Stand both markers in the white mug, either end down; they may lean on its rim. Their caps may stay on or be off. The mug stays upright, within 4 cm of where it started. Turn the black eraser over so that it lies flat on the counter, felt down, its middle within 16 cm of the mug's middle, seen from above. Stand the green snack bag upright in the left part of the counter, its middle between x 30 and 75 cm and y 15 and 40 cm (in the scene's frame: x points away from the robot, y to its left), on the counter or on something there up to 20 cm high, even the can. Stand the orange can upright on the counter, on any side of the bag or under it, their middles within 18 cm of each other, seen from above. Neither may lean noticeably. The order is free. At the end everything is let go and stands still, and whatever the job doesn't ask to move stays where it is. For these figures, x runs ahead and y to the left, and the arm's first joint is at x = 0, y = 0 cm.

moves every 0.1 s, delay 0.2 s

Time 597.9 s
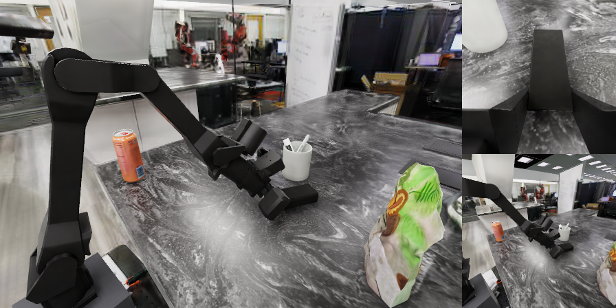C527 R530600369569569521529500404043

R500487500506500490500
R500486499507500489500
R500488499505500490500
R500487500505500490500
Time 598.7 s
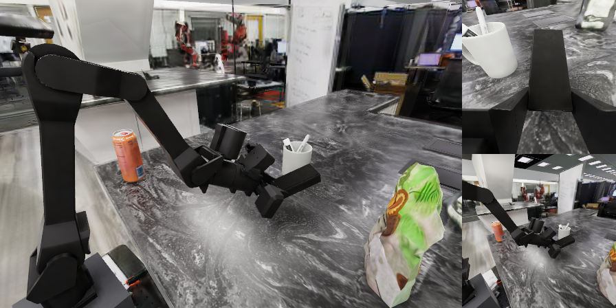C527 R531590369585544530530508405043

R500488500505500490500
R499488500506500491500
R499487499507500489500
R499488500506500491500
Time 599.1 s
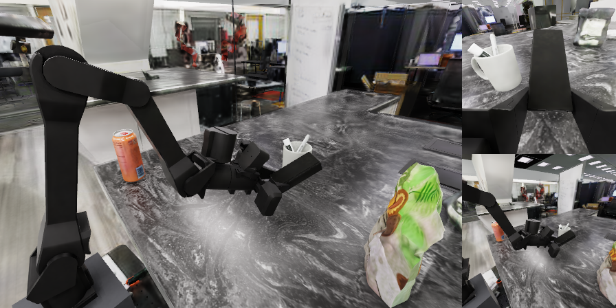C527 R531585370590529533531511406043

R500494500502500496500
hold
hold
hold
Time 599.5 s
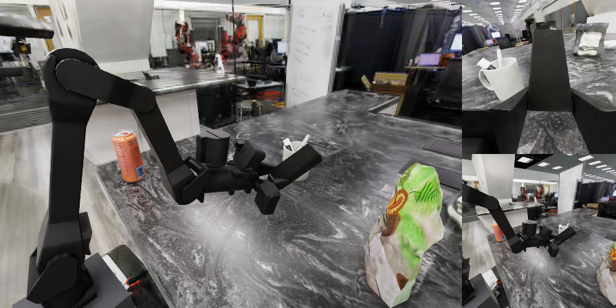C527 R531581370592519535532514406043

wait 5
R500499510498497499500
R500496535492489497500
R497492566486478495500
R490487587482470493500
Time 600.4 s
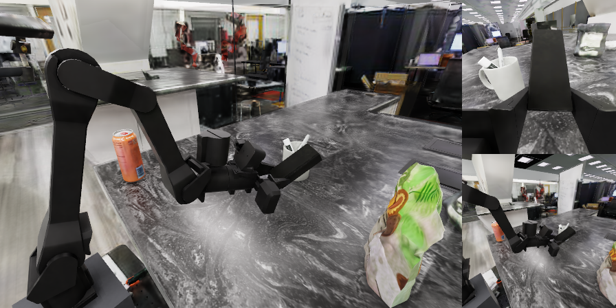C527 R531581374590519538537510408043

R483486589482469492500
R479485575485473491500
R483490548490482493500
R493495520496492497500
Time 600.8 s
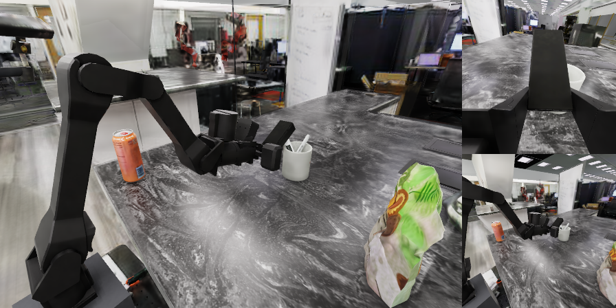C527 R525576408570523568572485432043

R499499504
hold
hold
hold
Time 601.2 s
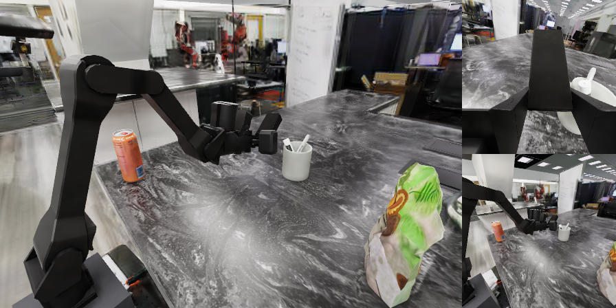C527 R523575413565524572576480438043

hold
R501499500485496483500
R501500500469491466500
R500500500460488456500
R500500500461488457500
R500501500461489457500
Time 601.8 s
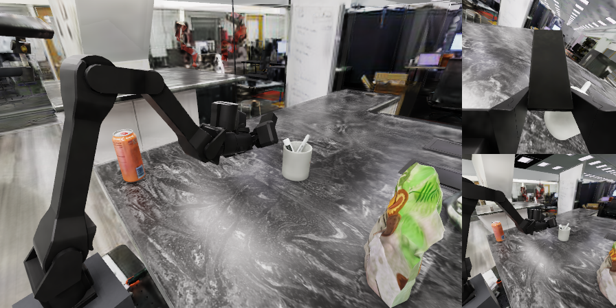C527 R524575413566524572570444455043

R499501500461489457500
R499500500461489457500
R500500500460489457500
R500501500460489458500
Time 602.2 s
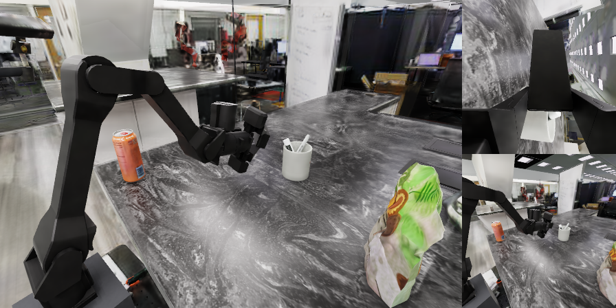C527 R524575413565524572518403515043

R500500499461489458500
R500500500461488457500
R500500500461488457500
R500500500461489457500
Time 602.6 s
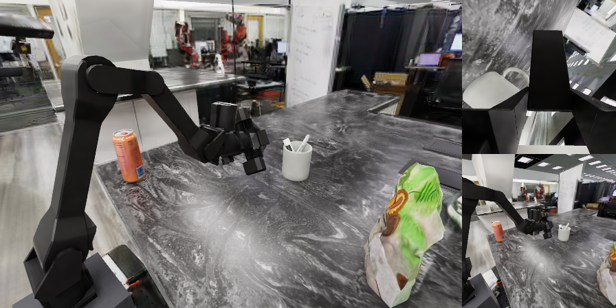C527 R524575413566524571459432561043

R499501500460489458500
R499508500476494475500
R500513501492498492500
R500516501
